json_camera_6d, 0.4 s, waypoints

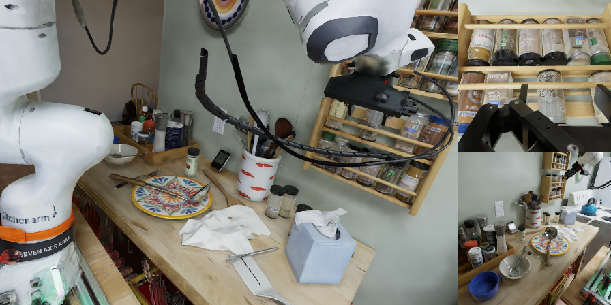R 341 -88 649, 31 53 79, -74 -38 55, 75. Camera 508, 17 -91 -37
{"arm": {"position": [0.341, -0.088, 0.649], "rotation": [-0.590, 0.758, -0.277, -0.744, -0.377, 0.552], "gripper": 0.075}}

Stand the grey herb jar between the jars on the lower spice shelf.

{"arm": {"position": [0.343, -0.098, 0.647], "rotation": [-0.568, 0.778, -0.267, -0.756, -0.365, 0.543], "gripper": 0.076}}
